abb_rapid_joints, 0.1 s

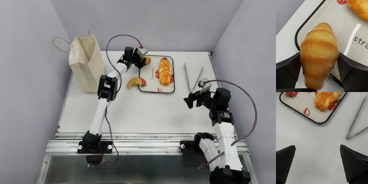R joints -9 39 35 -26 -33 -19, 252 -260 190, 80 43 -43, 48 -87 3, 87. L joints -19 156 134 -6 30 23, 639 11 49, 56 -72 -41, -81 -57 -12, 64. Camera -168 64 963, 50 -1 -87, -1 -100 1
T_ROB_R: MoveAbsJ [-8.7,39.3,35.2,-25.9,-33.2,-19.2], vmax, fine, tool0;
T_ROB_R: g_MoveTo 86.9;
T_ROB_L: MoveAbsJ [-18.8,156.3,134.0,-5.7,29.6,23.3], vmax, fine, tool0;
T_ROB_L: g_MoveTo 64.3;

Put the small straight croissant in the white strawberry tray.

T_ROB_R: MoveAbsJ [-11.2,44.4,35.6,-26.3,-47.2,-13.6], vmax, fine, tool0;
T_ROB_R: g_MoveTo 86.4;
T_ROB_L: MoveAbsJ [-23.5,150.6,124.6,5.1,14.2,12.6], vmax, fine, tool0;
T_ROB_L: g_MoveTo 57.4;
